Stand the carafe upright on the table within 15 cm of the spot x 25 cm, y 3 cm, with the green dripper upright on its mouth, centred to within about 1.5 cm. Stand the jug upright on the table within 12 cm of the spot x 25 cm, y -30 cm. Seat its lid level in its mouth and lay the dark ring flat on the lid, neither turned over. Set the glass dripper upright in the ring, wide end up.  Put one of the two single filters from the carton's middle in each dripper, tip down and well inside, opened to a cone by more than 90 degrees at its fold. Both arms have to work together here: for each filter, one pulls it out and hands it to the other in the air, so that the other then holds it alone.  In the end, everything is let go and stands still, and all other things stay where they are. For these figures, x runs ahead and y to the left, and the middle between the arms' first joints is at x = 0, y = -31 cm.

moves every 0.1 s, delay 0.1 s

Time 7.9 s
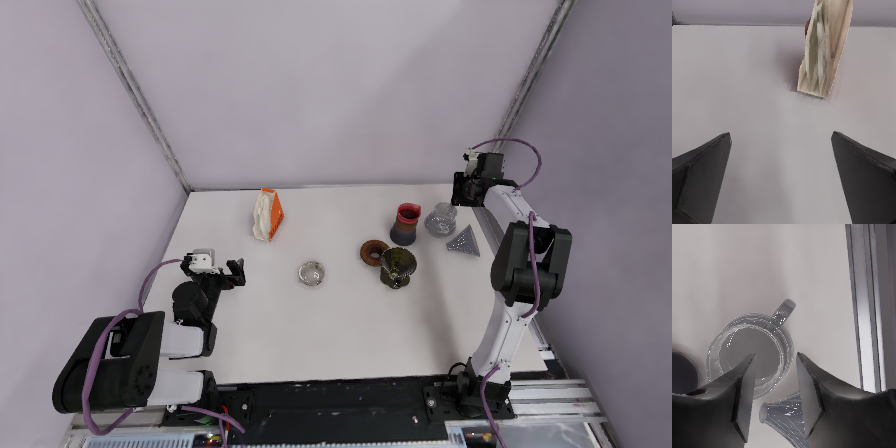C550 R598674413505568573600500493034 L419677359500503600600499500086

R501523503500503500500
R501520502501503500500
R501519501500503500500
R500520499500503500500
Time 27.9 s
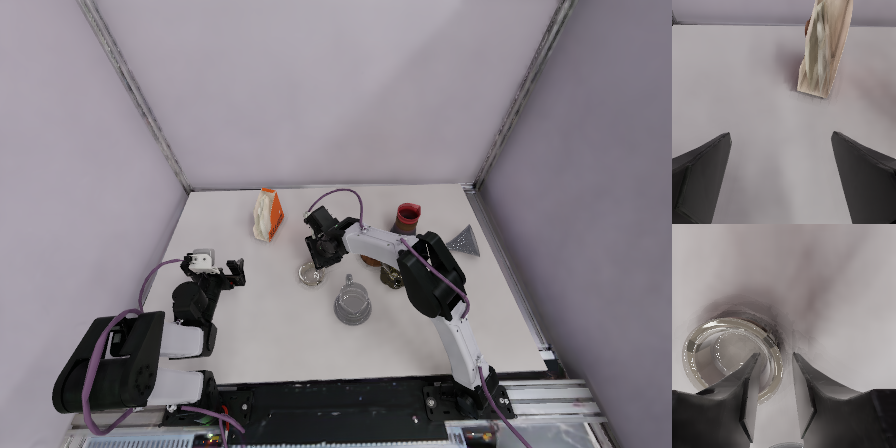C550 R485701369468588535587513547027 L419677359500503600600499500086

R500498500500500500472
R500498500500500500482
R500498500500500500487
R500498500500500500487
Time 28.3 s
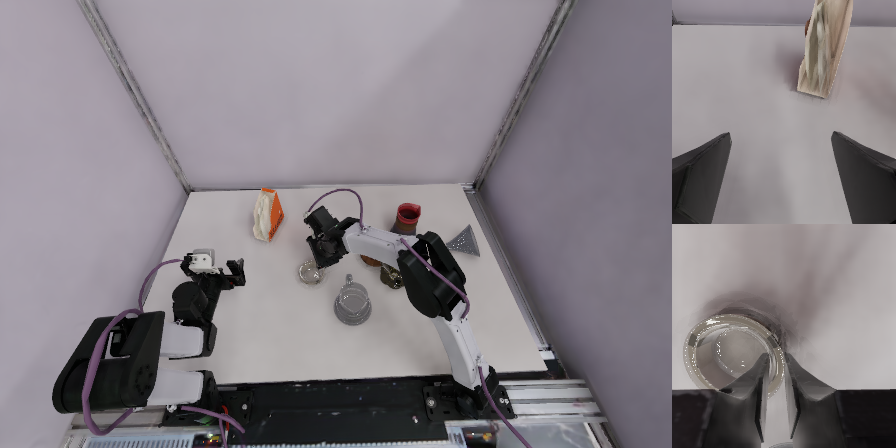C550 R485701369468588535587513547013 L419677359500503600600499500086

R500498500500500500487
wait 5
R500488500
R500478500
R502461498
R501445498
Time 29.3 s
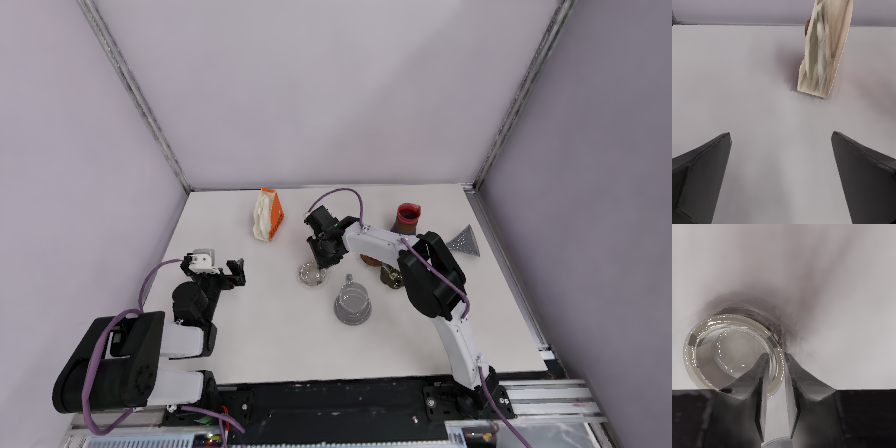C550 R486700367469589533587513547013 L419677359500503600600499500086

R506438494503500502490
R512435488504500503490
R522437479504501503490
R528442472503501503490
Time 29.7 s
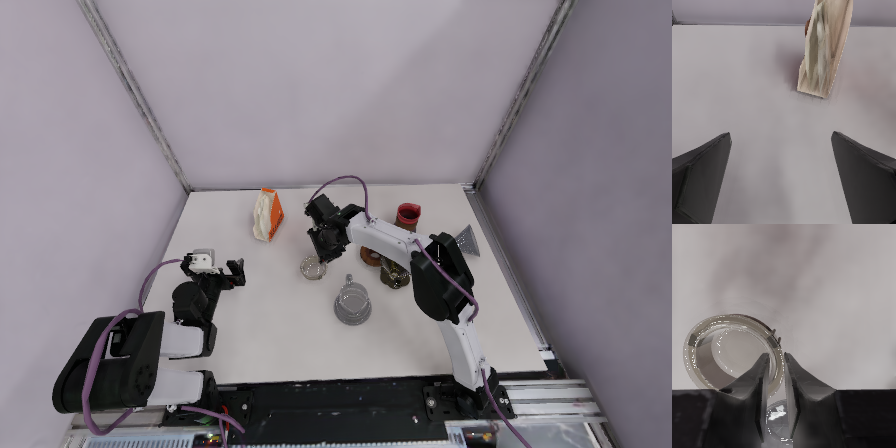C550 R488687365469589533587513547013 L419677359500503600600499500086

R534453466
R537463464500502500490
R537473467
R536479469
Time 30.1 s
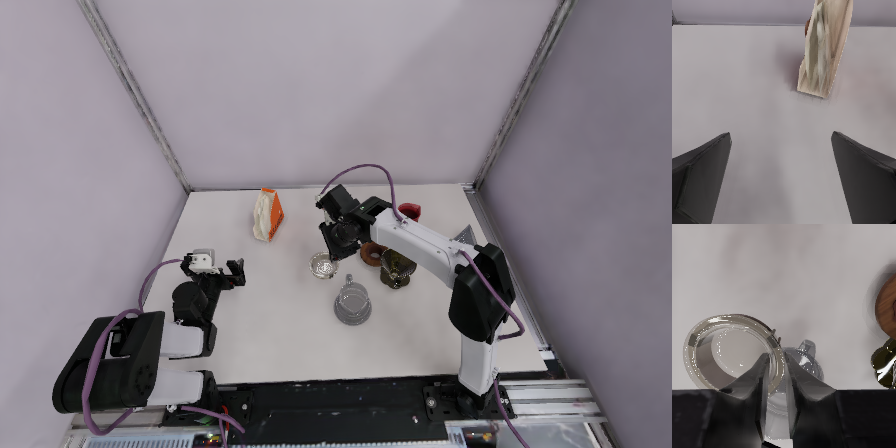C550 R497671355468588535587513547013 L419677359500503600600499500086

R530486476
R526495478500502500490
R522502481
R520508483
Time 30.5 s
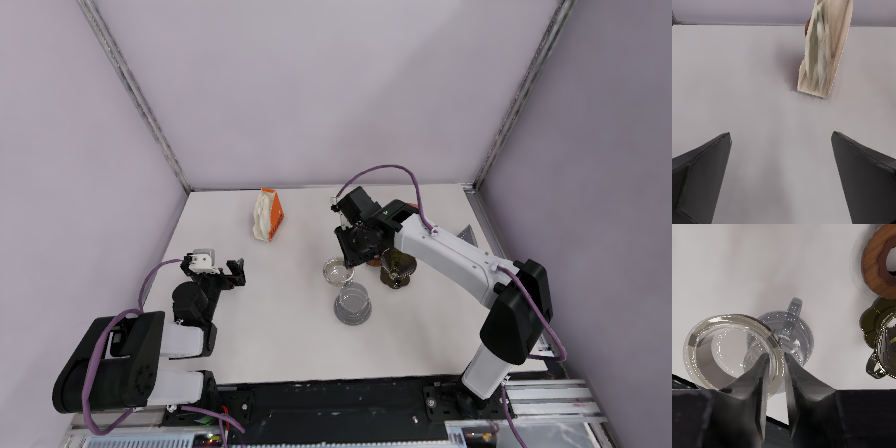C550 R507666347469589535588513546013 L419677359500503600600499500086

R516505488501502502490
R511502494503502503490
R505499499504502503490
R502500502504502503490
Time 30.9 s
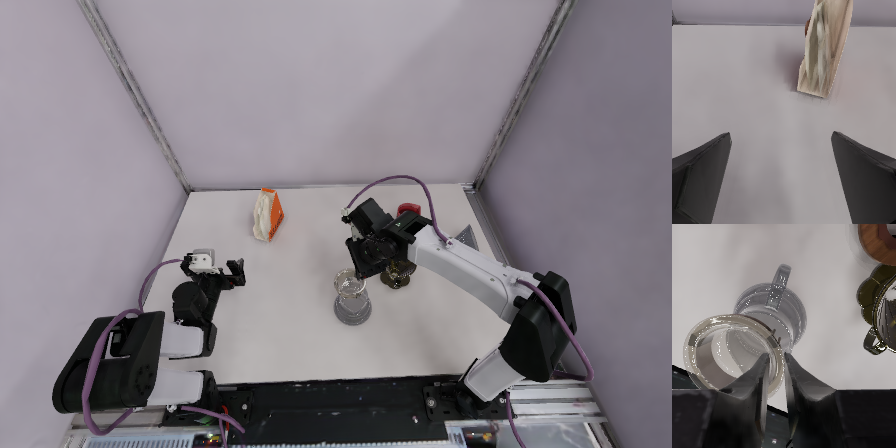C550 R513669341471590533589512545013 L419677359500503600600499500086

R501502503503501503490
R501505502503501503490
R502505501503501503490
R502504502503501503490
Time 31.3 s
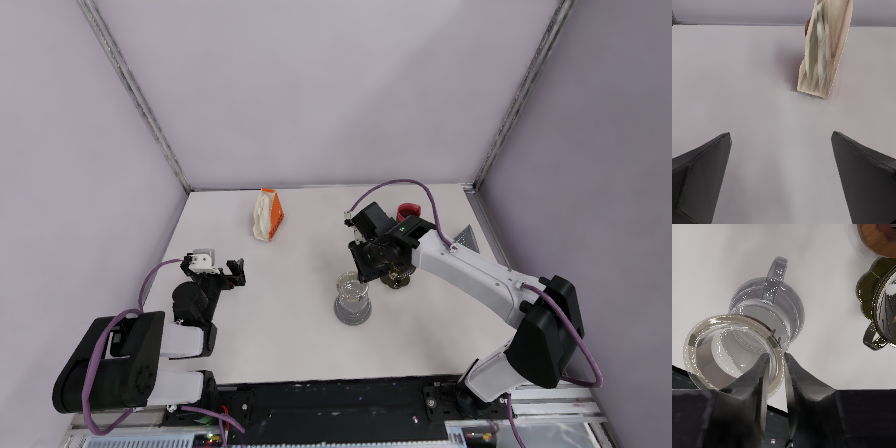C550 R515670339472590533589512545013 L419677359500503600600499500086

R501503502503501504490
R500501504503501504490
R498500505503501504490
R497498506503501503490
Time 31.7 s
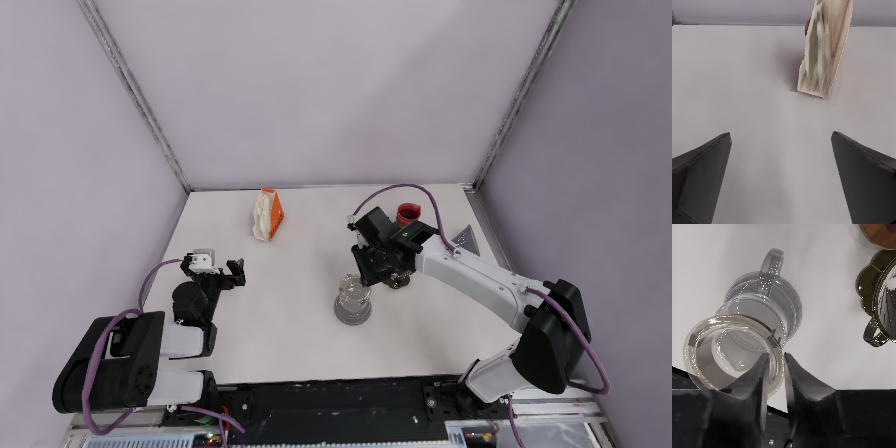C550 R516672338472590534589512544013 L419677359500503600600499500086

R496498506503501503490
R496498505503501503490
R496498505503501503490
R497499504502501503490
